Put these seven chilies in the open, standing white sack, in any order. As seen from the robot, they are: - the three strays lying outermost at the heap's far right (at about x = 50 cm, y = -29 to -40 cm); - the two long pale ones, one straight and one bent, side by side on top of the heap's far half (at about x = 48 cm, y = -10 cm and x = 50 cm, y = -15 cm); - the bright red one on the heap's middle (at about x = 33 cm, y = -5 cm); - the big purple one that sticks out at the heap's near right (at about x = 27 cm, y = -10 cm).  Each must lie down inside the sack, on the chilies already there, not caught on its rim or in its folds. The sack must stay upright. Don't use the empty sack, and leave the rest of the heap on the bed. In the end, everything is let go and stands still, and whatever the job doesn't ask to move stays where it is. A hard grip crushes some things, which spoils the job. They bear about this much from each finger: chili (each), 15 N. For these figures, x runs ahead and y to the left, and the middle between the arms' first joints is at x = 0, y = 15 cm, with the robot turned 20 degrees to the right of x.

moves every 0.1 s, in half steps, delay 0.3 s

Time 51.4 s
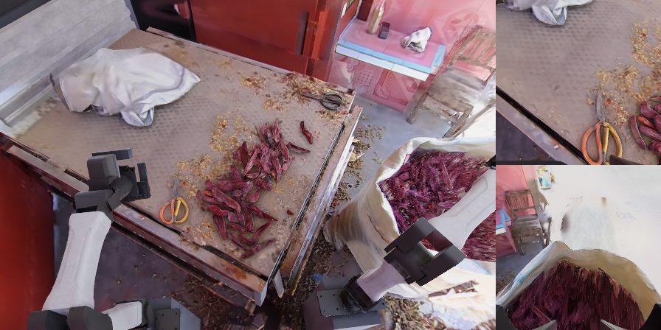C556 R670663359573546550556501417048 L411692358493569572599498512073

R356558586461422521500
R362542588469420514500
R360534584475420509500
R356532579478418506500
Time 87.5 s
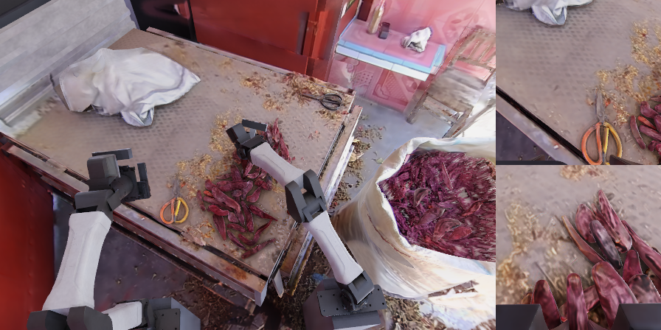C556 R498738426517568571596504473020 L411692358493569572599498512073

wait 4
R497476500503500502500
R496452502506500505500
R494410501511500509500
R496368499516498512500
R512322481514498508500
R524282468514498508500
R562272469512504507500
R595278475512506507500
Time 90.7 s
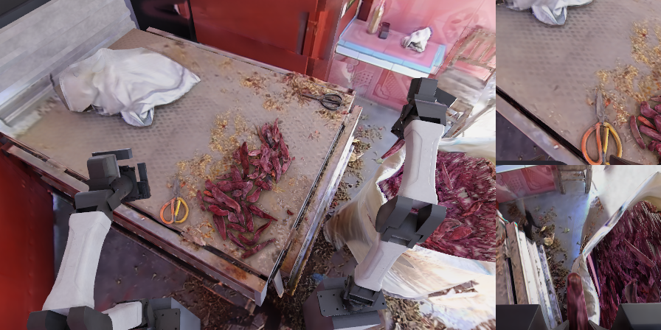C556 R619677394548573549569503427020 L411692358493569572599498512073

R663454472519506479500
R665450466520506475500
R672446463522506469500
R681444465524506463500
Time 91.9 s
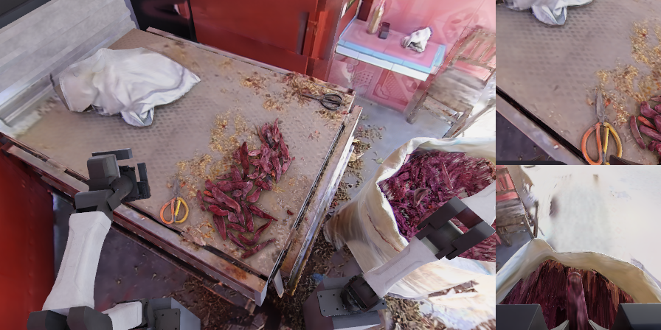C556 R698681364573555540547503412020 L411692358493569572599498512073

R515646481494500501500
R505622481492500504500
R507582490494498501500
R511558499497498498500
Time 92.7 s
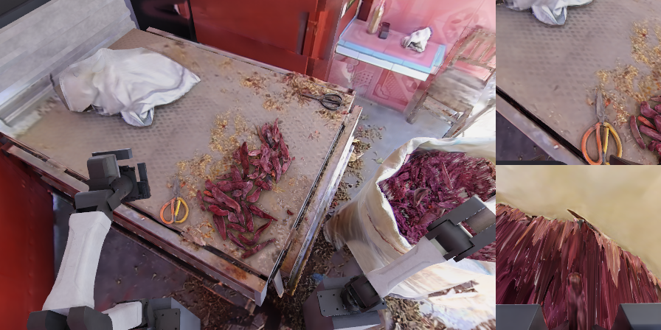C556 R701730355564570532544501410020 L411692358493569572599498512073

R516504505499498492514
R515506507499498492513
R515504507500498490507
R518496506500498490500
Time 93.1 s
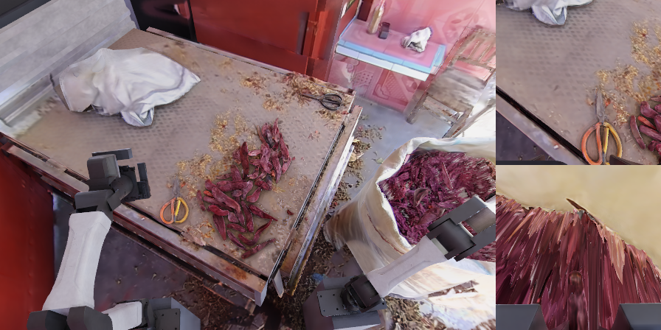C556 R701733355563571532544501410023 L411692358493569572599498512073

R518490506501498488500
R517488508503498490500
R514488505502500491500
R508494503
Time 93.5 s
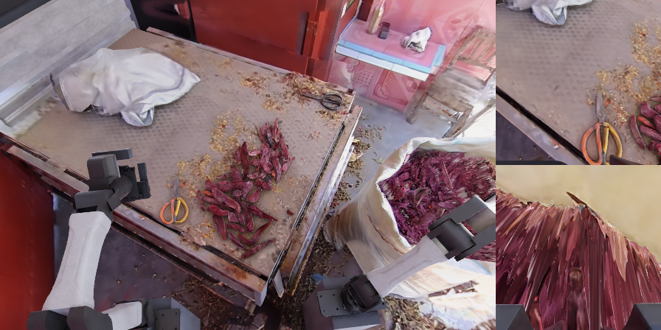C556 R701736355562572531545500411033 L411692358493569572599498512073

hold
hold
R497502500
R496504499
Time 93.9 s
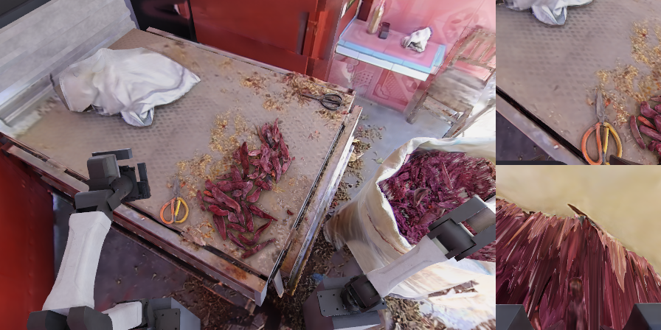C556 R703734356565569533546499411033 L411692358493569572599498512073

hold
R498502496
hold
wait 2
R500476500502500497500
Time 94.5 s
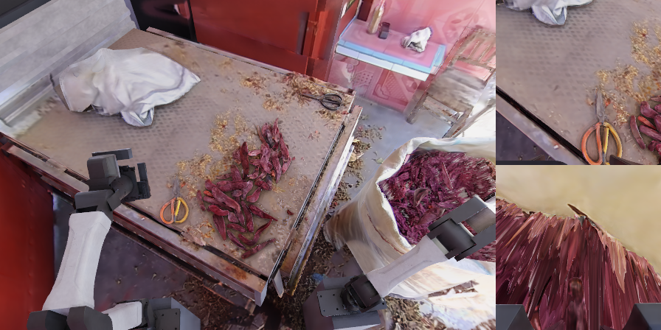C556 R703734356565569533546499411033 L411692358493569572599498512073

R504452501505500494500
R509404505508500486500
R514354508510500480500
R532254517518500466500
R554158529524500453500
R528156526523498457511
R479206514516496472511
R409324513502492501506
R371418530490486523500
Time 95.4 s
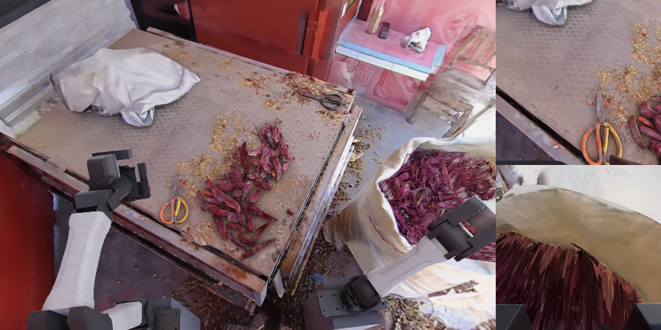C556 R710709359572559537546499411035 L411692358493569572599498512073

R342474565486480532500
R325480583487474530500
R324468587491474521500
R328450582497476513500
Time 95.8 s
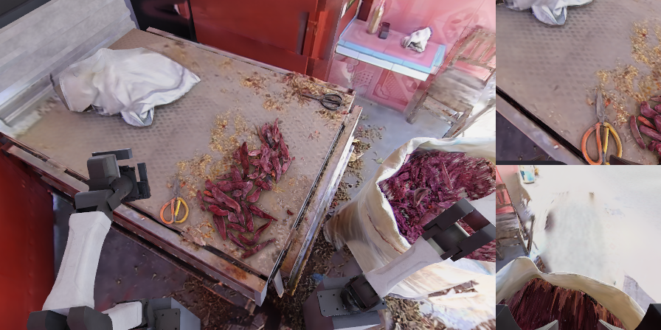C556 R704678364576550542549499413045 L411692358493569572599498512073

R330436571502478507500
R330438563504478505500
R327450554501478508500
R328464549498478509500
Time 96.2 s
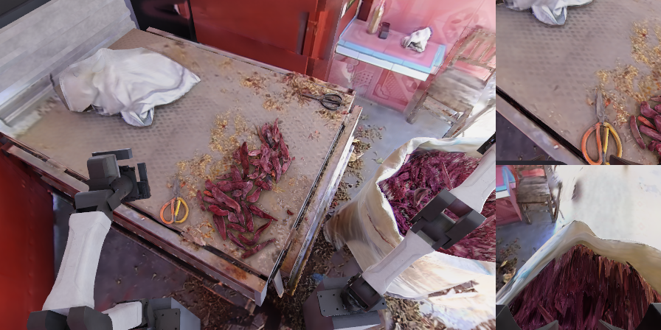C556 R679682382560563549564499423045 L411692358493569572599498512073

R325476537494478511500
R321480526494478511500
R319476512494478511500
R319472502495476509500
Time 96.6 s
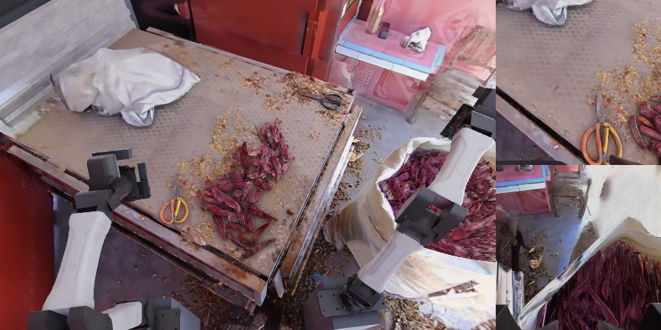C556 R653678396549565558576500435045 L411692358493569572599498512073

R322470499497476508500
R324476496496476505500
R327480505499474504500
R329482512499474504500
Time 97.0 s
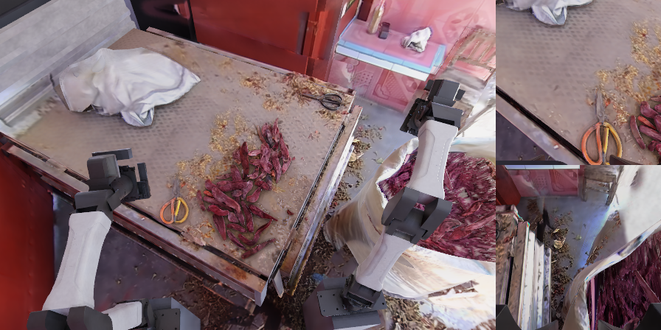C556 R624680403535571561586500449045 L411692358493569572599498512073

R336486526504474505500
R342490538505474504500
R349504553506476505500
R352522568505476504500
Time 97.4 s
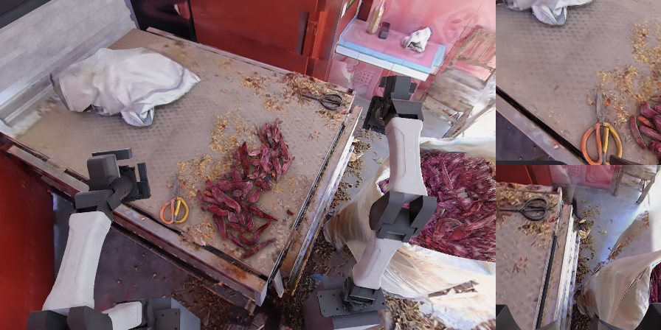C556 R595681407522574564594500467045 L411692358493569572599498512073

R354540569504478505500
R354544572505480504500
R352544565509480505500
R348538560511480506500
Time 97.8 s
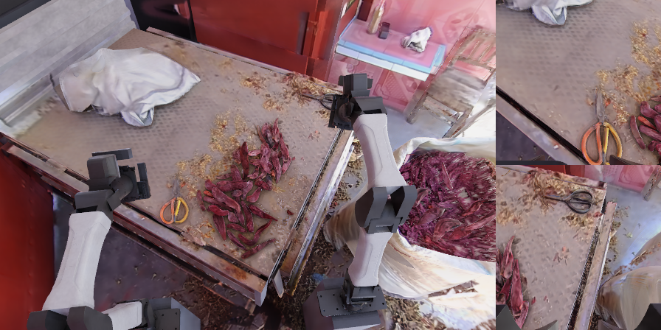C556 R569686415510575565599500485045 L411692358493569572599498512073

R347542548511480506500
R345546547511480506500
R361552539510484507500
R376554536511488509500
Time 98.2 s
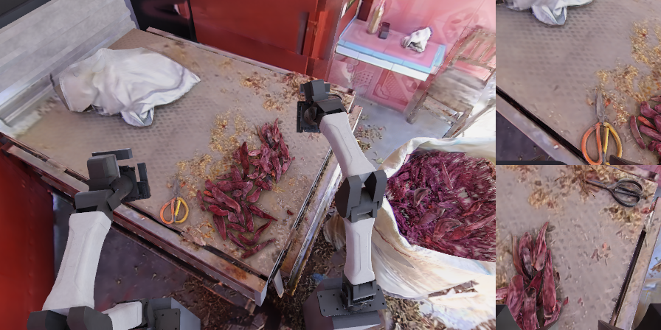C556 R544700422500578563600499500045 L411692358493569572599498512073

R404562530508492506500
R421564527505494506500
R443558522502498504500
R458552515500500503500
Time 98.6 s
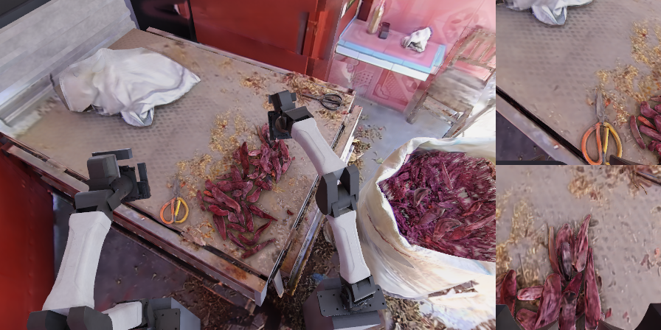C556 R523714426493579561599499512045 L411692358493569572599498512073

R472518514504502505500
R479486517510502507500
R483470519511504509500
R484468518511504509500
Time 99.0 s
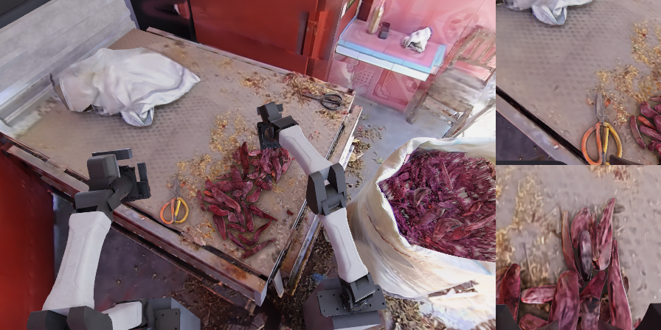C556 R516728426492582556599498516045 L411692358493569572599498512073

R483470515510504507500
R485472513510502507500
R487474513508502506500
R490486507505502504500
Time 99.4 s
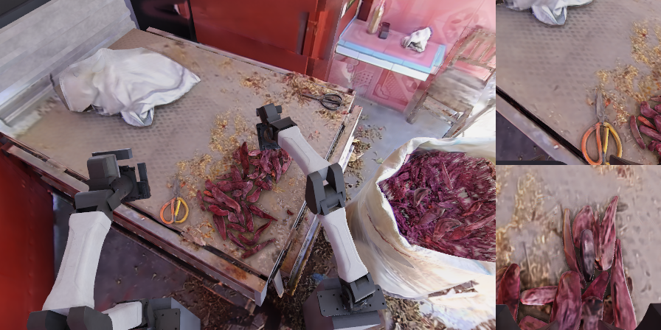C556 R515729426492582557599498516045 L411692358493569572599498512073

R493488502
hold
R501506496
R502506497
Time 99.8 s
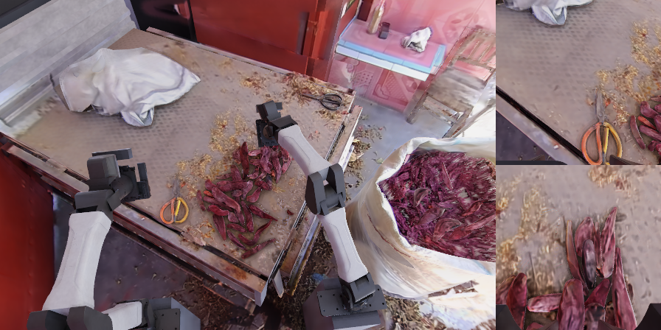C556 R514725429490579560599501515045 L411692358493569572599498512073

R504506498
R504506498
R504506498
R504506498
R502506497
R502506497
R502506497
R498518509503500500500
R494530521504500501500
R490546533507500500500
R488558539509500502500
R489554534509500502500
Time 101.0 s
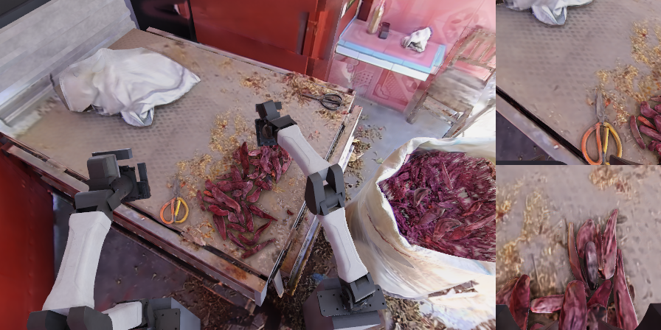C556 R513725429490579561599501515045 L411692358493569572599498512073

R490538530509500502500
R493526522506500502500
R495530514
R497524510
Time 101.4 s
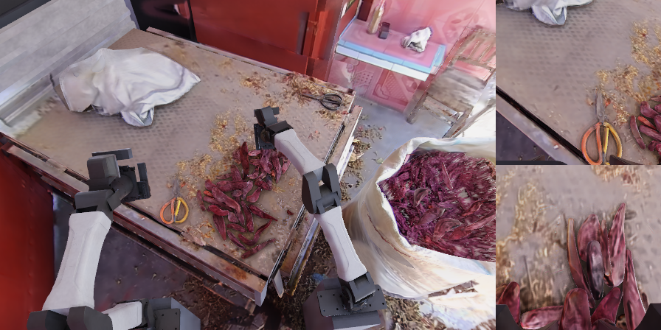C556 R512735432491578561599500514045 L411692358493569572599498512073

R498510509
R497502508
R497500508
R498502506502498501495
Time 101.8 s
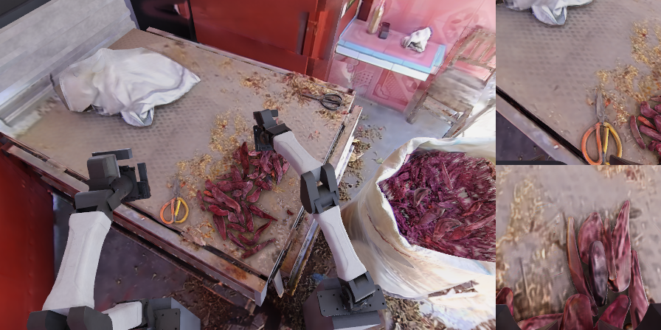C556 R511739433491578562599500514045 L411692358493569572599498512073

R499502504502498501495
R499502504502498501495
R499502504502498501495
R499504502500498500495
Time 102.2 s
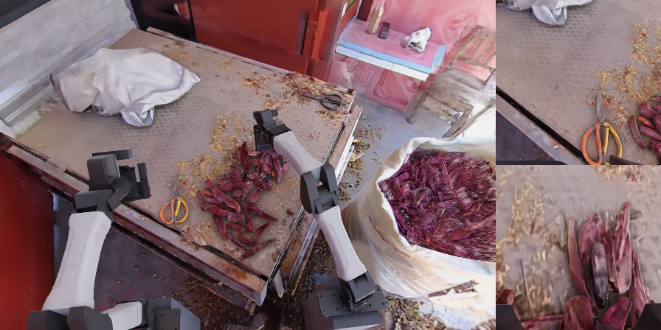C556 R511739434491578562599500514039 L411692358493569572599498512073

R501504498500498500495
R501504498500498500495
R501504498498498499495
R501498496498498499495
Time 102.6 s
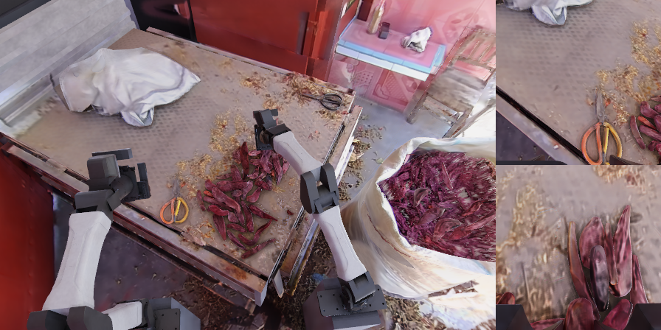C556 R511738435490577563599501514033 L411692358493569572599498512073

R499496494497498500495
R501496496497498500495
R501496496498498499508
R501496496
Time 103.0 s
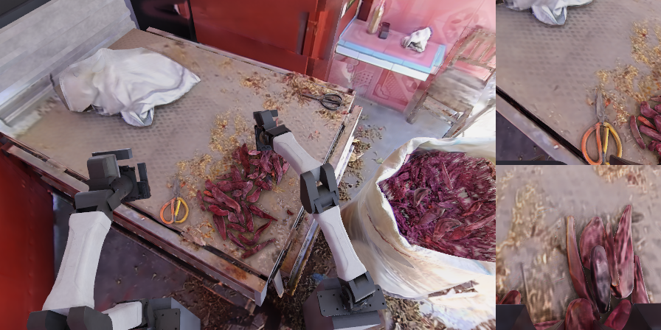C556 R511739435490576564599501514031 L411692358493569572599498512073

R499496494
R501498496
R501496496
R502498497
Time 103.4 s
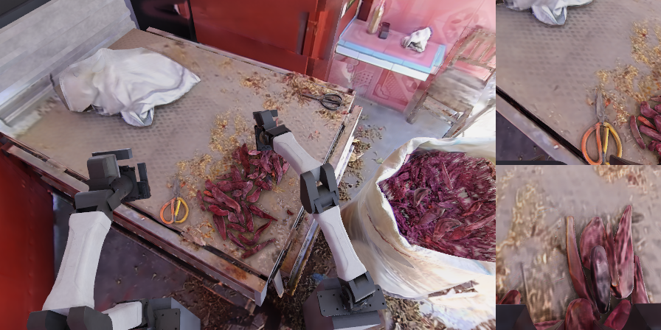C556 R511739435490576564599501514030 L411692358493569572599498512073

R501498496
R501496496
R501496496
R502496497
R500474500503500502500
R499450502506500505500
R499406502512500507500
R497364500518500509500
R511318489518502509500
R524284478518502509500
R565288477515508507500
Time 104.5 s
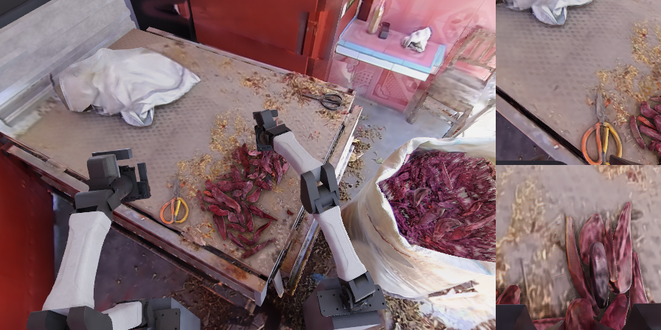C556 R511738433491578562599500515031 L411692358493569572599498512073

R603310478512514504500
R648354485506524502500
R675388496504528501500
R676408494504530501500
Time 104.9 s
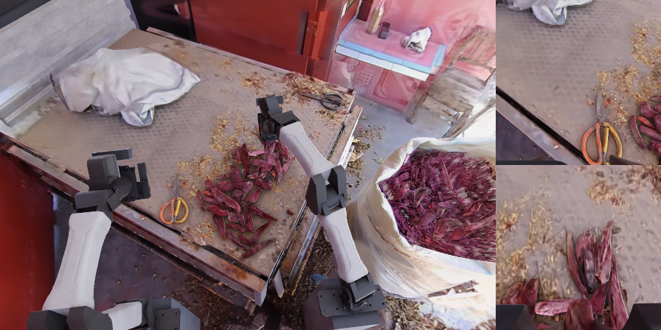C556 R515714429490576564599501514031 L411692358493569572599498512073

R668410485506528499500
R653406472507526500500
R649406461509526502500
R646408451509526502500
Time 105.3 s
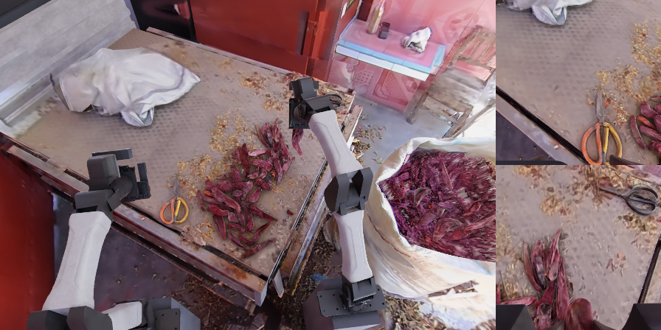C556 R543699427501577564600500498031 L411692358493569572599498512073

R651412445509528502500
R653418449513530500500
R653424452514530498500
R658428462520530497500
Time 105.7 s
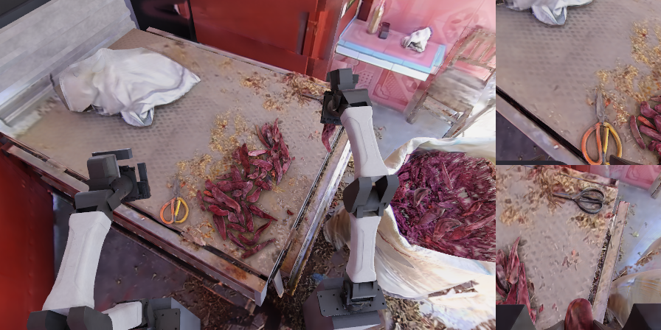C556 R569687421511577563598500483031 L411692358493569572599498512073

R662430473524532495500
R667434482529532492500
R673434492533532490500
R675436499538530486500
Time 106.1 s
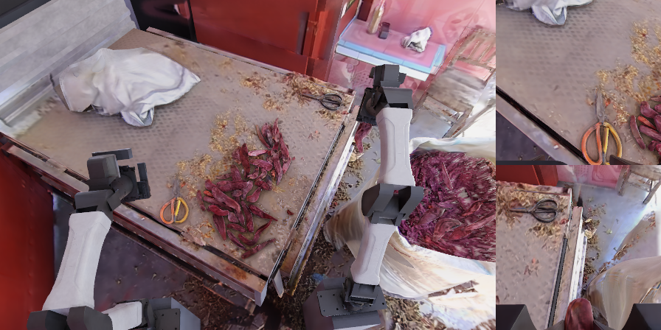C556 R595678413523575562594501465031 L411692358493569572599498512073

R679434504541530483500
R678438501540528481500
R679442497538528476500
R680450489535526474500
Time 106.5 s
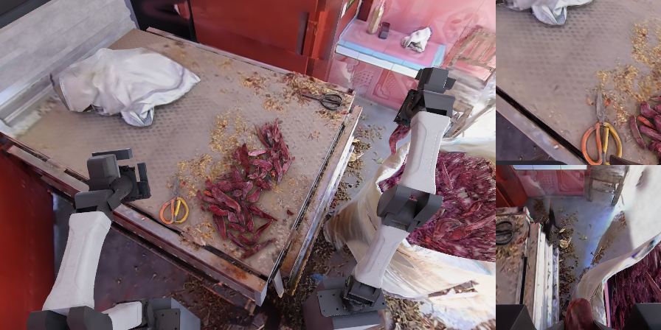C556 R624675406537571560585501447031 L411692358493569572599498512073

R682460483532526474500
R682468473530526475500
R683472469528526474500
R679496464521526476500
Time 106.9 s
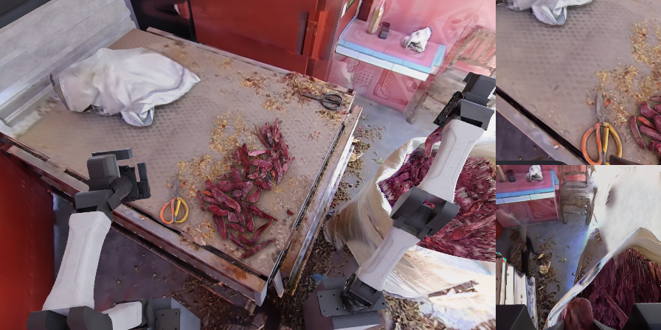C556 R651669400552560560574502433031 L411692358493569572599498512073

R677516460517524478500
R658562465511520486500
R643598471505518494500
R606642493498512503500
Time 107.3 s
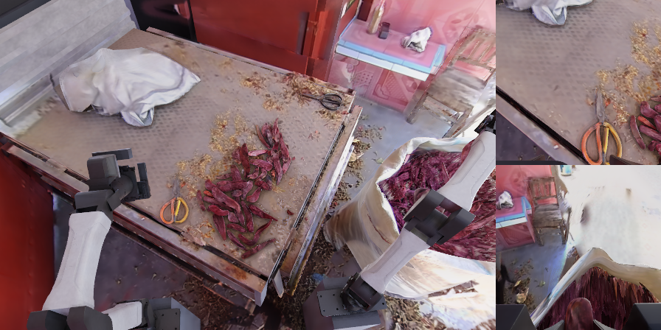C556 R677668389567550555563502422031 L411692358493569572599498512073

R580664514494506508500
R544684519491502515500
R522686517488500519500
R513658510491500515500
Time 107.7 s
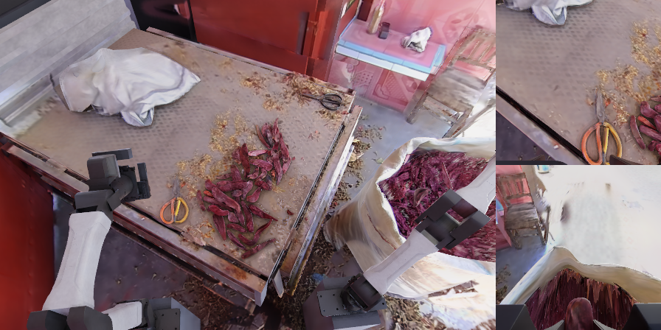C556 R695681381571552547554501416031 L411692358493569572599498512073

R511628509494502511500
R510602507495502509500
R508588509497502508500
R508578506497502508500
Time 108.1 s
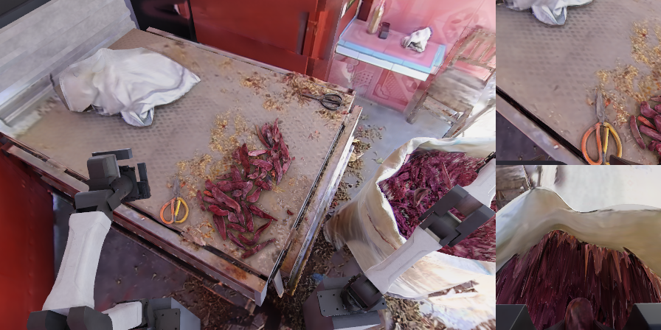C556 R696715379561570538553500415031 L411692358493569572599498512073

R503576502495502509500
R505556504
R504538505
R507522508503502500514
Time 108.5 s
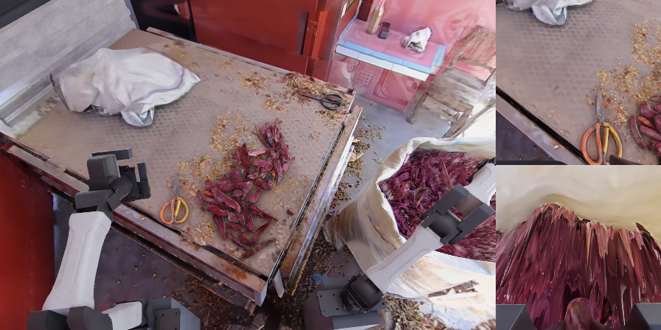C556 R695727378555576534553499415031 L411692358493569572599498512073

R510514510505502496513
R511514509505502496508
R511514509
R511512509505502496500
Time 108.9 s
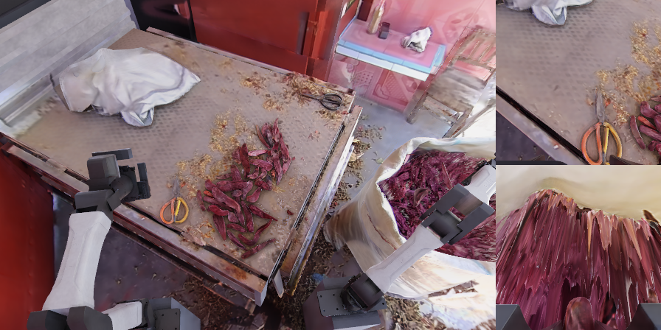C556 R694731377553578532553499416041 L411692358493569572599498512073

R511508511504502495500
R510506510
R506506505
R504502501
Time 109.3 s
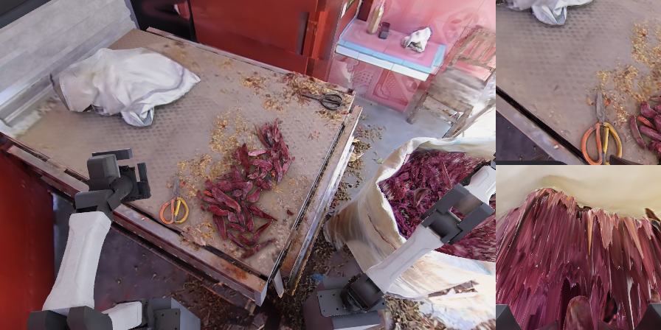C556 R694732378553578533554499416044 L411692358493569572599498512073

hold
hold
hold
hold
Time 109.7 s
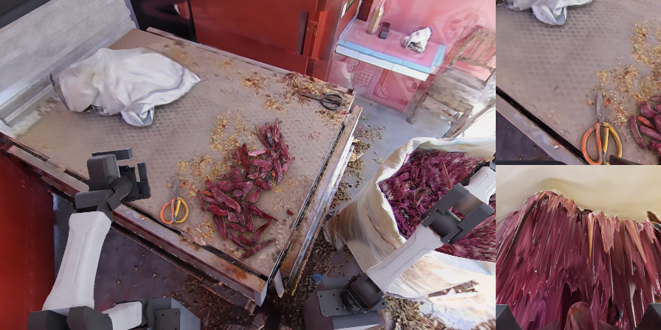C556 R695733378554577533553499415044 L411692358493569572599498512073

R503474500502500497500
R504448501506500492500
R505398504511500486500
R508348506517500478500
R513268510524498465500
R516198512531498456500
R506196505530498458500
R486232489523498467500
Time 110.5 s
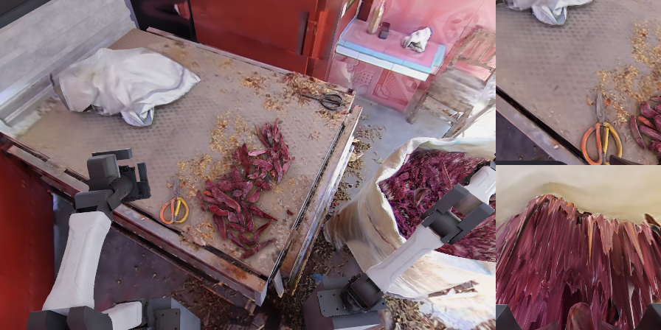C556 R695730379556576534553500415044 L411692358493569572599498512073

R465322473511498483500
R459400468
R462462471494498505500
R470478477492498507500
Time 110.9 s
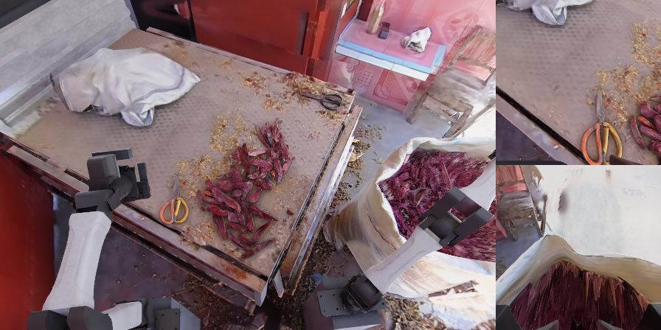C556 R700691382570555545553502415044 L411692358493569572599498512073

R476472482
R481464485
R484464488
R486464489
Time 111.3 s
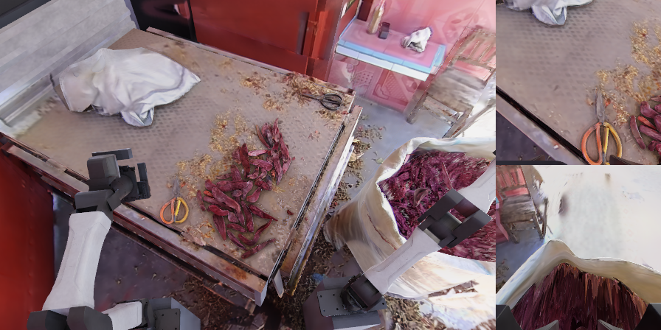C556 R697687380569557545553502415044 L411692358493569572599498512073

R487468490
R489470491
R492474494
R494476495
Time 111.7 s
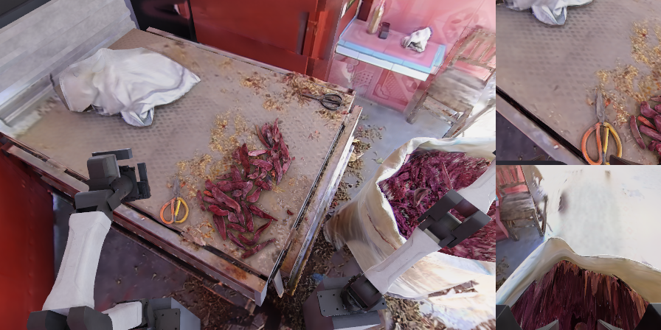C556 R696686379568558544553502415044 L411692358493569572599498512073

R497478498502498494500
R498486499
hold
R503512502
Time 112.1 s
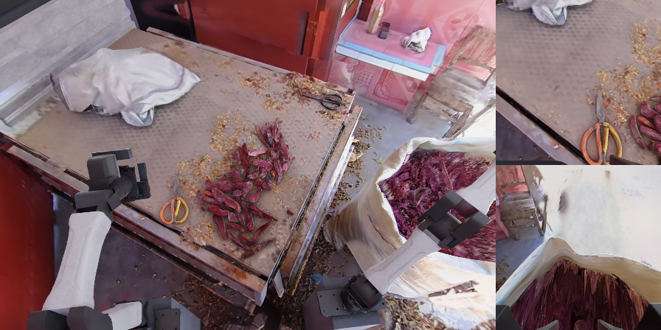C556 R695683378569558544553501415044 L411692358493569572599498512073

R506522505
R505520506
R507510508
R508506506
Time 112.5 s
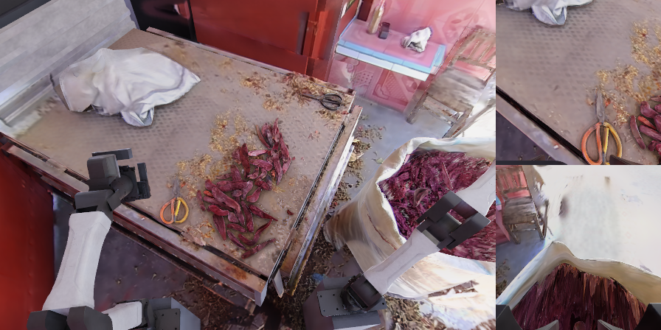C556 R694680378570556545554501416044 L411692358493569572599498512073

R506506505
R504508505
R502510504
R503510502
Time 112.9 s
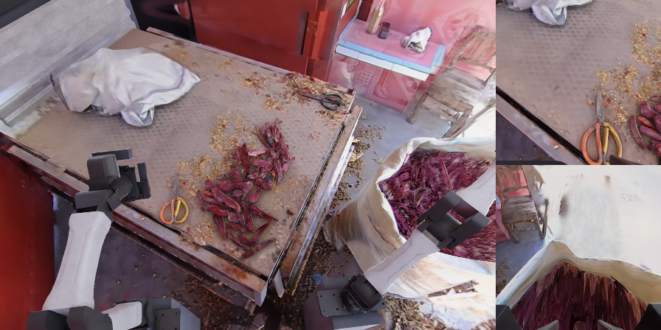C556 R695681378570556545554501416044 L411692358493569572599498512073

R502510501
R502510501
R502510501
R502510501
R502510501
R502508501
R502504501
hold
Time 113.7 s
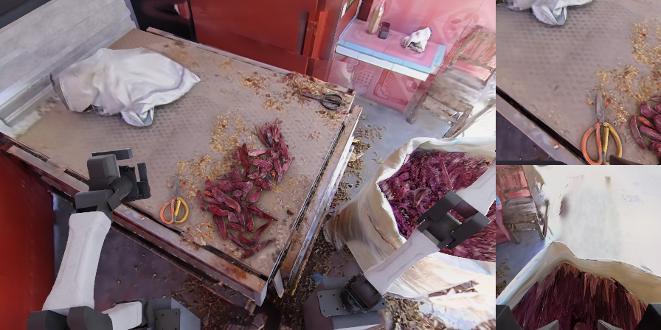C556 R695681378570556545554501416044 L411692358493569572599498512073

hold
R498496499
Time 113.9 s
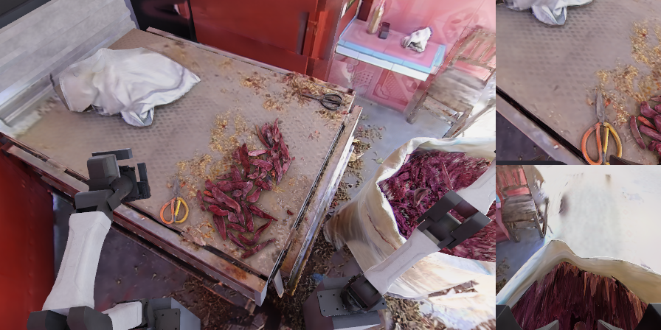C556 R695683378569557545554501416044 L411692358493569572599498512073

done
